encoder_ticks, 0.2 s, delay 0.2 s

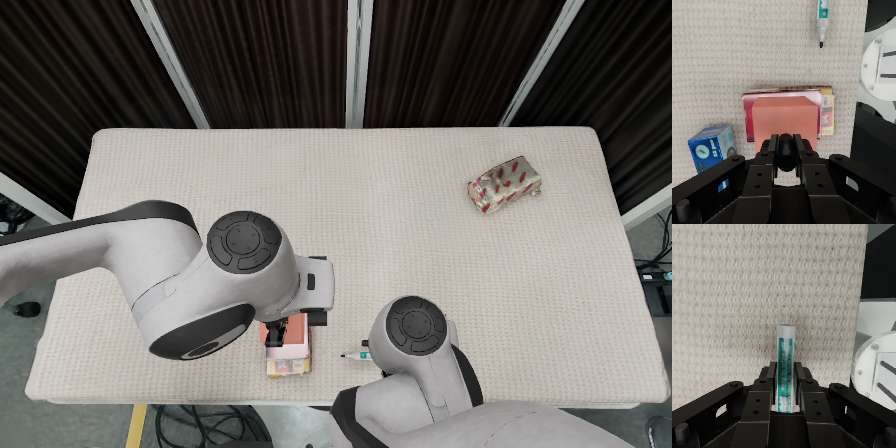R joints -2 -6 37 -172 15 167 63, 268 -98 48, 1 -1 -100, -100 -3 -1, 15. L joints -81 -35 60 -159 40 131 -14, 316 87 154, -2 0 -100, -100 -4 2, 13. Camera 178 -8 872, 39 1 -92, 3 -100 0
2023,1974,2467,91,2215,3945,2769,15,1123,1651,2725,237,2508,3535,1887,13

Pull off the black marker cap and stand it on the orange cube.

2017,1985,2467,96,2212,3945,2768,0,1117,1652,2731,240,2507,3534,1894,0
